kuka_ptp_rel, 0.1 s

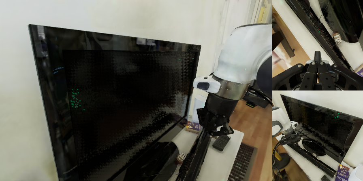R joints 13 -15 -11 -167 -16 161 -54, 376 26 251, 16 -2 -99, 93 -32 15, 0. Camera 206 447 535, 77 -56 -30, -58 -81 2

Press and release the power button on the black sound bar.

PTP_REL {A1 -4.89, A2 5.68, A3 5.10, A4 1.46, A5 2.32, A6 5.26, A7 -7.42}
